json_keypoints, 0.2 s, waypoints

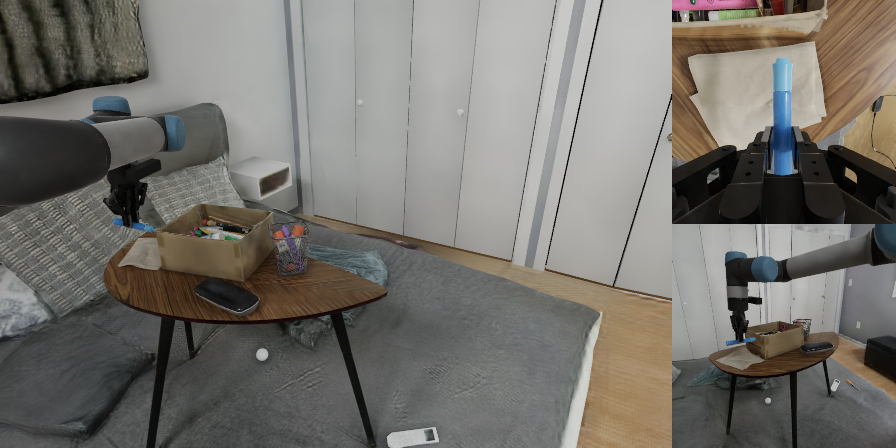R 821 280 116, 4 6 -100, -98 19 -3, 16. Camera -159 -383 566, 91 12 -40, 13 -99 -1
{"arm": {"points": [816.6, 272.8, 235.7, 839.0, 276.5, 116.5, 803.8, 283.2, 115.5]}}

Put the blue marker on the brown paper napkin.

{"arm": {"points": [814.6, 276.4, 210.7, 827.8, 279.0, 91.0, 808.1, 282.8, 90.6]}}
